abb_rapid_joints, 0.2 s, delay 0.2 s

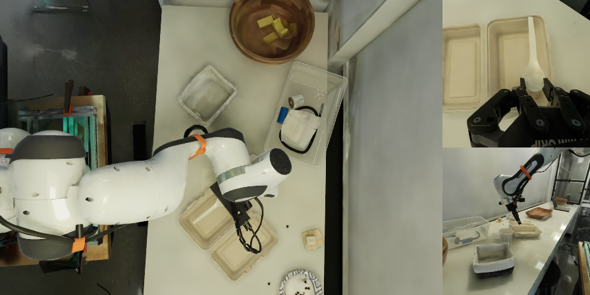R joints -11 32 9 -103 -25 109 -22, 541 -98 119, -38 -30 -87, -56 83 -4, 34. Camera 528 -14 1133, 1 8 -100, 100 -6 0
MoveAbsJ [-10.8,31.5,9.4,-102.8,-25.4,109.1,-21.5], vmax, fine, tool0;
g_MoveTo 34.4;

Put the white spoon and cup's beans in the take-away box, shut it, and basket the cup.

MoveAbsJ [-9.8,37.0,8.8,-97.2,-27.3,104.5,-24.9], vmax, fine, tool0;
g_MoveTo 0.1;
